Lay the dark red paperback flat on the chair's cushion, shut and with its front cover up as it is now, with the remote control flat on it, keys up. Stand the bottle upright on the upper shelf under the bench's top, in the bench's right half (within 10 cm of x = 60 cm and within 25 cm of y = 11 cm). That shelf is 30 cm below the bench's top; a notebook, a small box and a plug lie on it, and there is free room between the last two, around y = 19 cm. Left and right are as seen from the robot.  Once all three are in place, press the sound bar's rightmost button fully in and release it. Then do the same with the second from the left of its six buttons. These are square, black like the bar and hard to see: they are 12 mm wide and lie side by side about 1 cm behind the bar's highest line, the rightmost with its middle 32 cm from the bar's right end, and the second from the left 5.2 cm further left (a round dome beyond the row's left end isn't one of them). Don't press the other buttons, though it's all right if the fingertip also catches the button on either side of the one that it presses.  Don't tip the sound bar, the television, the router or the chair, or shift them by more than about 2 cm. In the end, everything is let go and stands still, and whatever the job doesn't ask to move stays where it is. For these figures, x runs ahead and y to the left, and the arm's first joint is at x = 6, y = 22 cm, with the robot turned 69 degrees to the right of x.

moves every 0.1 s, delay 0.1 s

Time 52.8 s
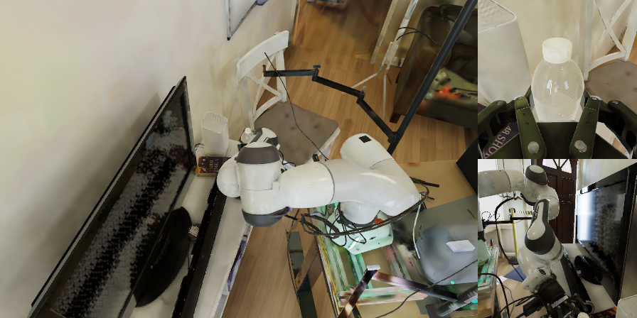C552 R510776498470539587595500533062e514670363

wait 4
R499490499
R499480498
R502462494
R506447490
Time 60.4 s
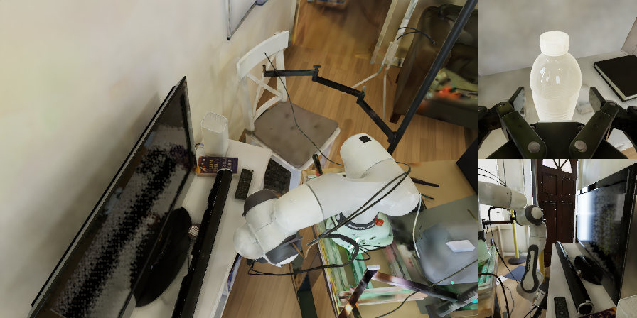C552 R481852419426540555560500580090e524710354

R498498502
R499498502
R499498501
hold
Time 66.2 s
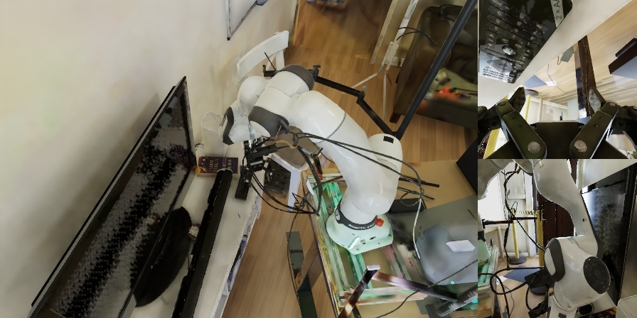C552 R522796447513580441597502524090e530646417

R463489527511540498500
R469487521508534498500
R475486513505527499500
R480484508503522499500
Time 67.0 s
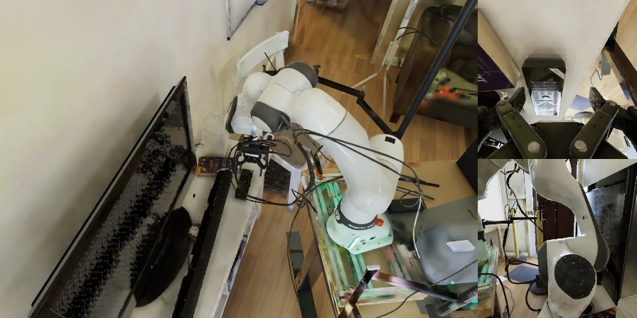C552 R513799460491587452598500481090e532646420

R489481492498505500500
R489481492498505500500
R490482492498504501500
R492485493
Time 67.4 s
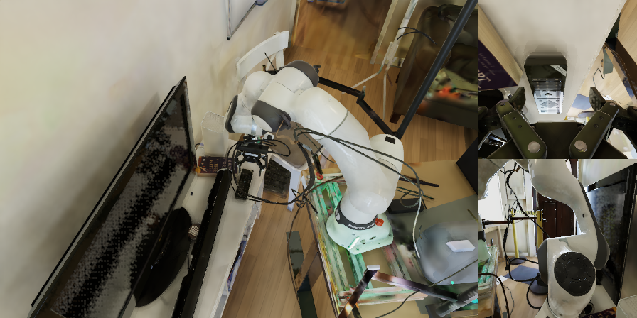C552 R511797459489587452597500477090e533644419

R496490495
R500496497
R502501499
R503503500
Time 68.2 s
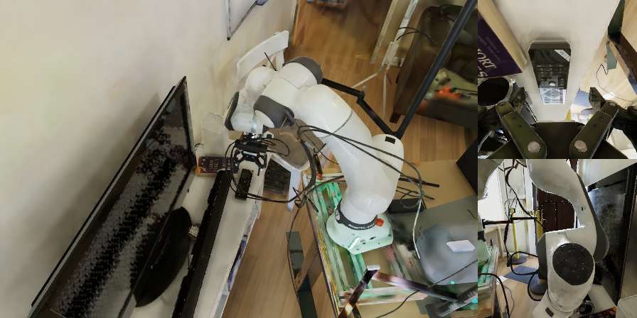C552 R511793458488587451597500476090e534641419

R500503502
R499503502
R499503502
R499502502
R499502501
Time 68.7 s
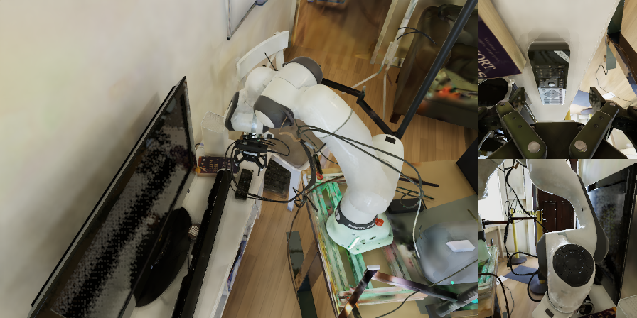C552 R511794458488586451597500476090e534642419

hold
hold
hold
hold
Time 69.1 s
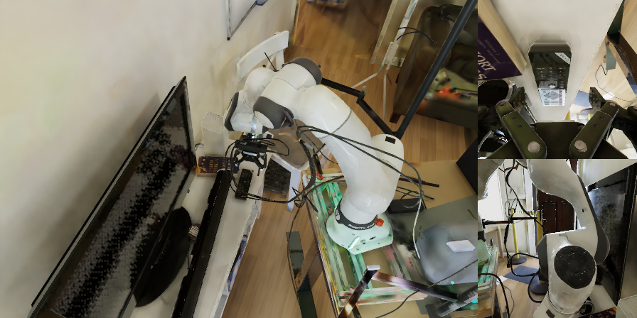C552 R511795458488586451597500476090e533643419

hold
R499507496
R498514492
R497523487
R495529486
R495529489
R495526493503500501500
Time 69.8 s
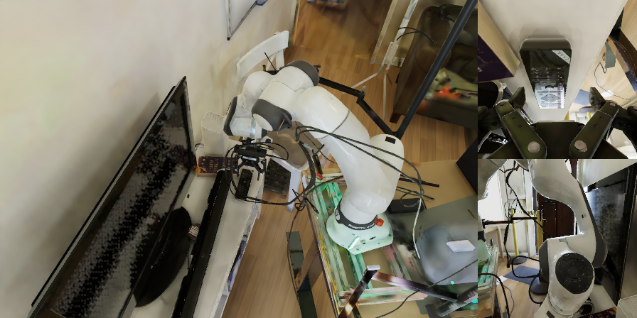C552 R510800452490585449597498477090e532645419

R496518499503500501500
R496510503503500502500
R496506505504501502500
R495504505504501502500
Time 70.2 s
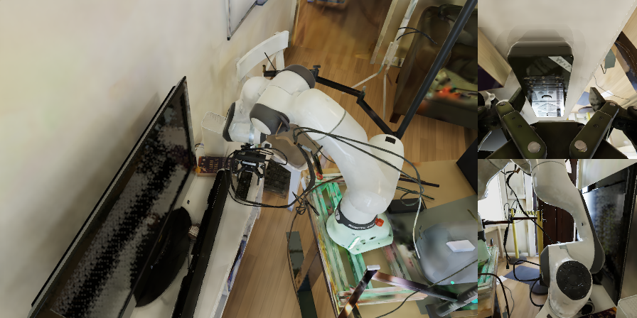C552 R510804451491585449597497477090e531648420

R495504504504501502500
R495504504503500502500
R497503502502500502500
R498503500
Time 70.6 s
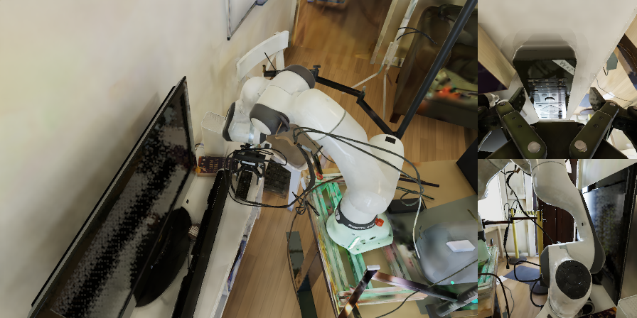C552 R509804452489586451597499476090e531648420

R500502499
hold
hold
R501500498
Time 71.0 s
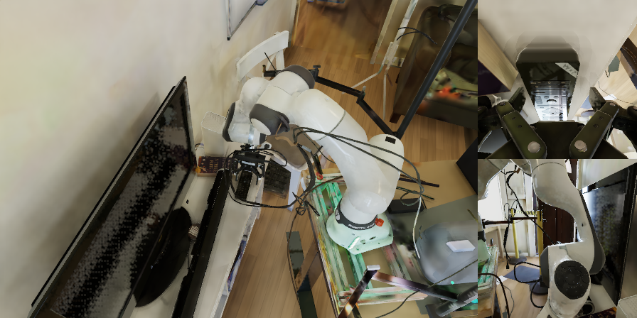C552 R509805453488587451597500476090e531649420

R501500498
R501500498
R501500498
R501500498
R501500498
R501500498500499500460
R501500498500499500460
R501500498500499500460
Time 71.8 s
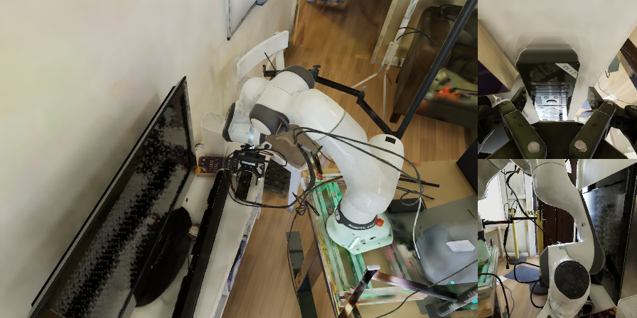C552 R509805452488587451597500477072e531649420

R501499499500500500460
R501498502500501500460
R502498504501501500460
R502498504501501500460
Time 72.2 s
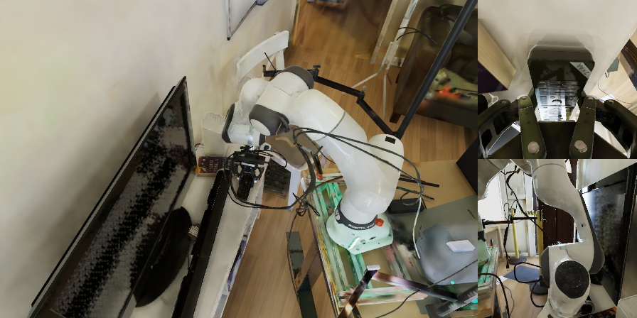C552 R509805451489586451598500478056e530649419

R502498504501501500460
R502498504501501500460
R501498503
R500498502
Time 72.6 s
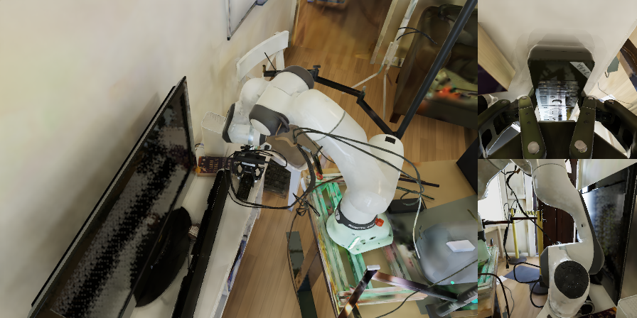C552 R509805452489587451597500477056e530649419

R499498500
R498498500
R498485501
R498473501
R499461493
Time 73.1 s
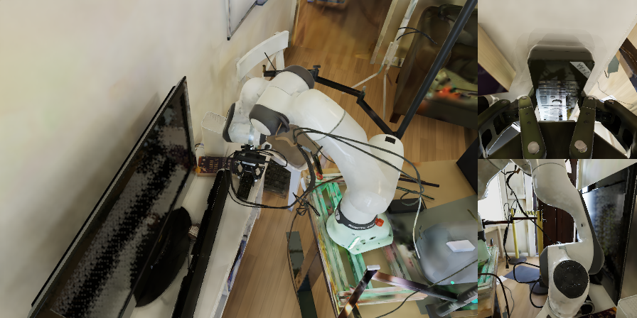C552 R509804453488587452597500477056e531647419

R500453484499500500490
R501458460497501499490
R501466439497502499490
R500484425497503498490
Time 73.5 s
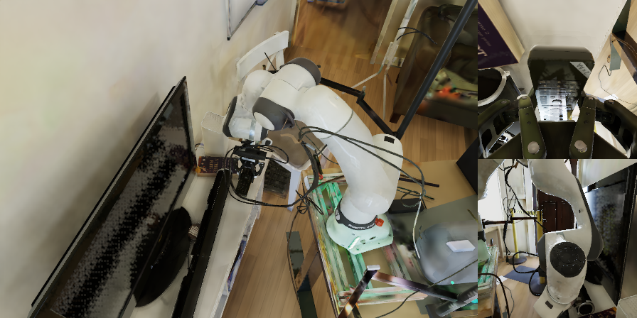C552 R508793447486587452597502476056e533638414

R497499420498504498490
R494512432499504497490
R493520448500503497490
R495522472
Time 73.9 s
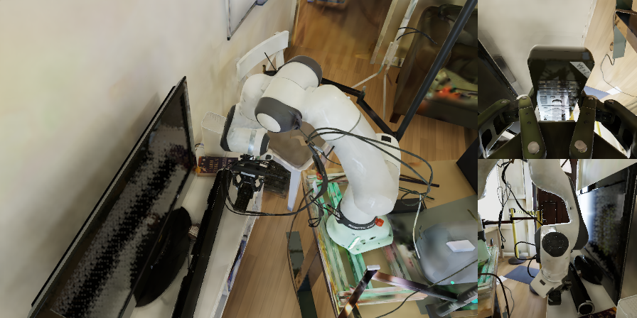C552 R507795425486586452596500473056e532633407

R496524489
R498522499
R497521503
R495518503
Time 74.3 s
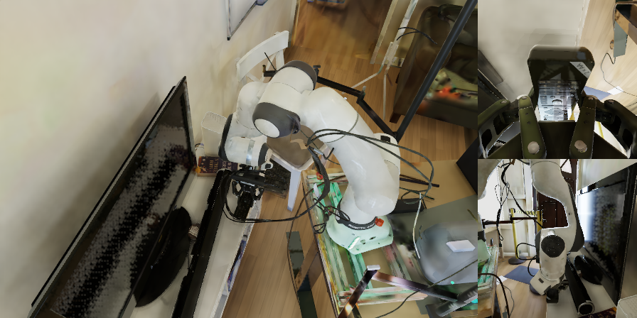C552 R507800422487587452596499472056e530636406

R493516503
R493514502
R492513502
R493511501
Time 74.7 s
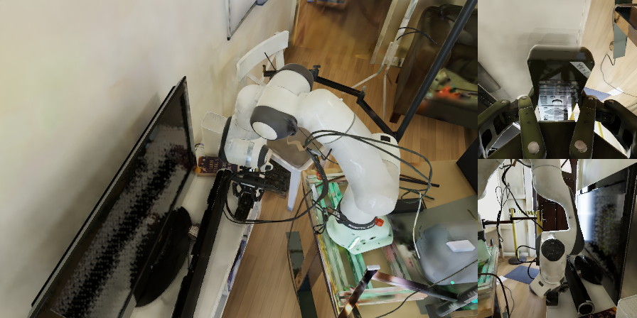C552 R507802422487587453596499472056e529638406

R493509501
R493508501
R493507501
R493507501
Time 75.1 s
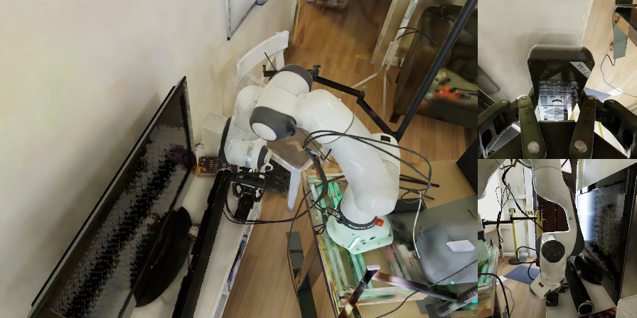C552 R507803422487587452596499472056e528639407

R494506501
R497505501
R498503501
hold
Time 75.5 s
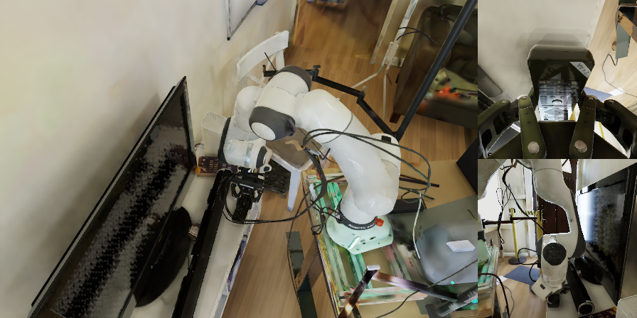C552 R506805423486587452596499471056e528640408

hold
R500498499
R500498499
R501498499
R501498499
R501498499
R501498499
R501498499
R501498499
R501498499
R501498499
R501498499
R501498499
R501498499
R500498499
R500498499
R500498500
hold
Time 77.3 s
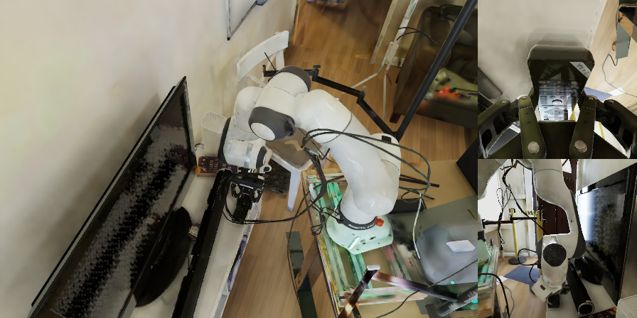C552 R506804423486587452596499471056e528641408

hold
hold
hold
hold
R500500500500500500519
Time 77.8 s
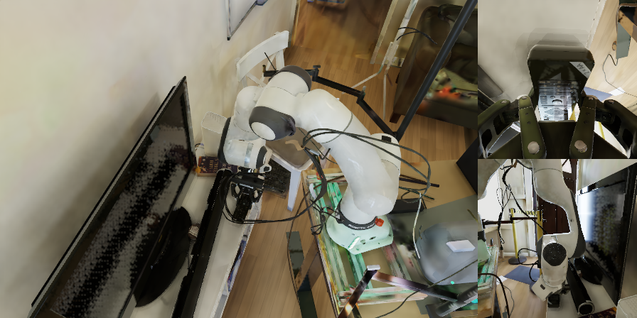C552 R506804423486587452596499471056e528640408

R500500500500500500519
R500500500500500500519
R500500500500500500512
hold
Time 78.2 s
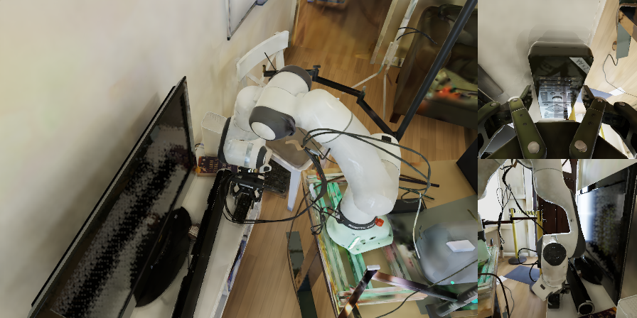C552 R506804423486587452596500471075e528640408

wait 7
R500492502
R501484504
R502468507
R503454509
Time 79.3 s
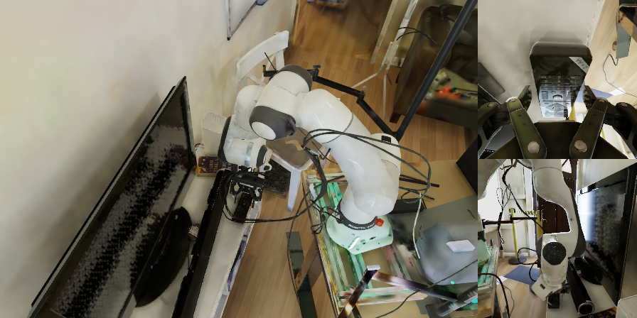C552 R506800425485587452596501471075e530636407

R503442519503499502500
R503434528505500504500
R500443542510500508493
R497454553514500511493
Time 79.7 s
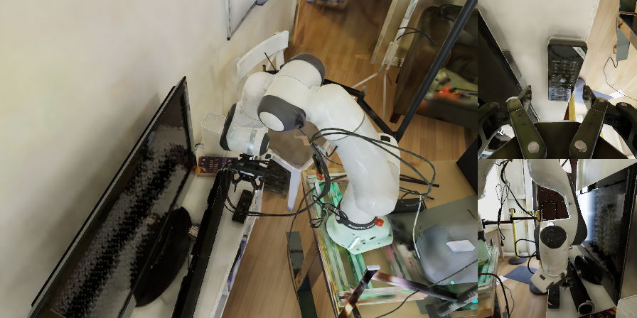C552 R505786433481588457596507472073e536628406

R495474565521497513490
R493490575526496515495
R492505580529494514491
R490515583530493512495
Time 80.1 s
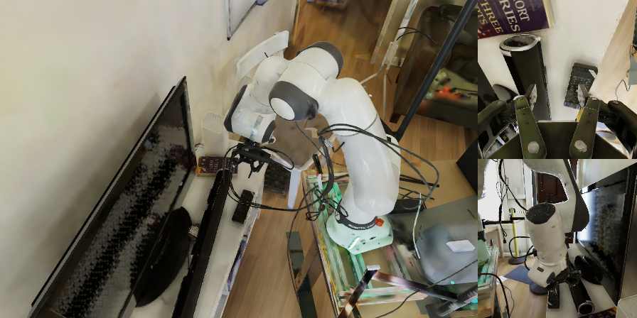C552 R503778453467592477594528479061e541622407

R486527575527493508494
R484538567523494505500
R484546548516496501500
R485551533511497499500
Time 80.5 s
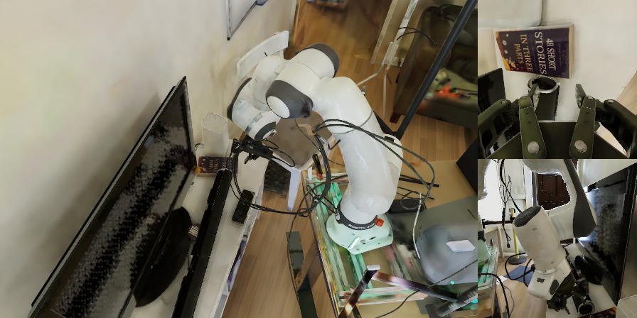C552 R499784473458591498591541494055e538629412

R488547520506498498500
R490541514504499498500
R493529512503500498500
R496519512503501498500
